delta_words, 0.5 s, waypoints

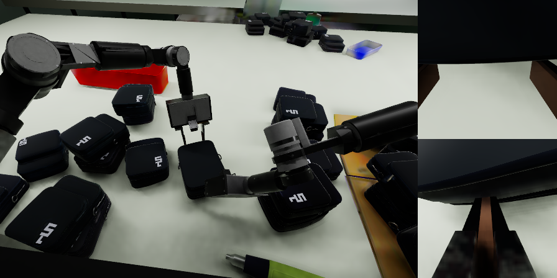R 4 550 290, -55 78 30, 83 50 24, 0. L -53 538 484, 10 94 -31, -96 1 -29, 61. Base. Head 6 47. Camera 612, 0 73 68, 100 0 0

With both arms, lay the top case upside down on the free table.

R right 1 down 6 away 2 tipaway 0 L right 2 down 7 near 2 tipnear 1 close 1 B500500496 E499499
